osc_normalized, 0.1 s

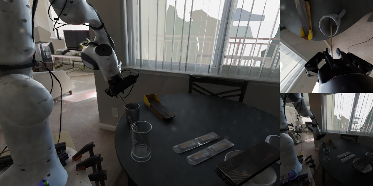R 443 293 177, 39 40 -83, -91 3 -41, 42. Camera 52 -504 562, 51 76 -39, 83 -56 1

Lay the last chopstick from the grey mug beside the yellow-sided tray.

[0.000, -0.004, 0.000, -0.005, -0.003, 0.001, 0.14]
